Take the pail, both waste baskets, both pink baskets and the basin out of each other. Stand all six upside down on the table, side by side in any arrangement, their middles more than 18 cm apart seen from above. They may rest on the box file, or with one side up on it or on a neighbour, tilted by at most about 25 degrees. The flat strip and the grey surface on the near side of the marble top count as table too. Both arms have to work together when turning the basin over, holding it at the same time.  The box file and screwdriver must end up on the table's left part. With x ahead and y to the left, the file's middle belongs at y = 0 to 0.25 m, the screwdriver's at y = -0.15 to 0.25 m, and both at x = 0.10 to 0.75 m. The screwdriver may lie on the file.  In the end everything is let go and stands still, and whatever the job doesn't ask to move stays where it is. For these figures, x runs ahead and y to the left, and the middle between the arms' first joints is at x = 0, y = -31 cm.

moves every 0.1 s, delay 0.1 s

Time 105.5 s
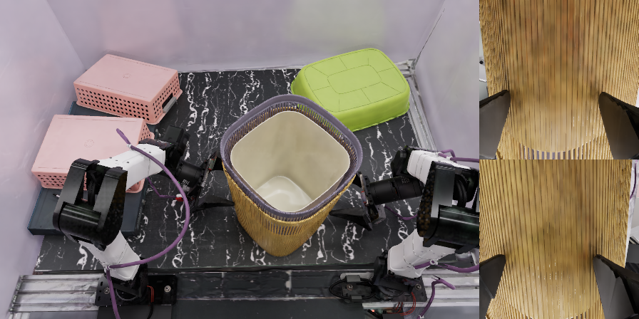C558 R546704351412547497501496400093 L490703356587546481521500598093

R484436504504501514500 L520433494506507483500
R483439505507501514500 L519436495508507484500
R483443506508500515500 L517442496508507484500
R482443510512499515500 L516445501512507484500
R481439513516498516500 L515445506516507485500
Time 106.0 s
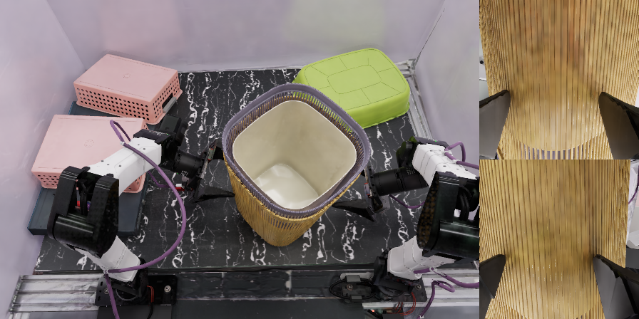C558 R547696354413549501501504400093 L490693358587546485521493597093

R479436517521497517500 L514443512522507485500
R477434519525496517500 L514443516526507485500
R474440521527495518500 L513449519529507485500
R472446521528493519500 L513456521530507486500
R466450523529491519500 L510463524531506486500
